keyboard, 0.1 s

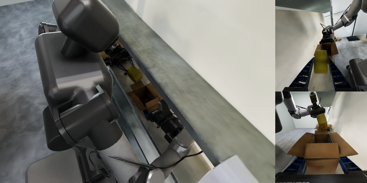R 63 743 540, -52 14 84, 85 0 53, 82. L -47 632 702, 66 22 -72, -75 24 -61, 45. Camera 825, 0 77 64, 100 0 0

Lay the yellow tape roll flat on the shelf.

R> x14 L> a2 f9 w5 i5 l4 x16
